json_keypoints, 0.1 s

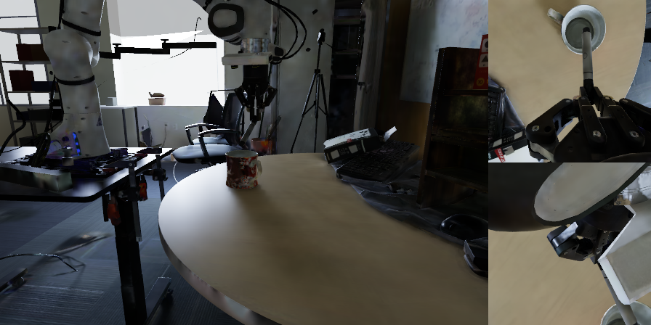R 581 -39 187, 0 2 -100, -94 34 0, 17. Camera 631 -951 269, -9 97 -24, 100 9 0
{"arm": {"points": [580.4, -41.2, 306.9, 598.2, -45.3, 186.9, 563.3, -32.6, 187.0]}}

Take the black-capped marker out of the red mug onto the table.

{"arm": {"points": [604.2, 9.5, 304.2, 609.0, -4.9, 184.7, 590.3, 2.0, 184.8]}}
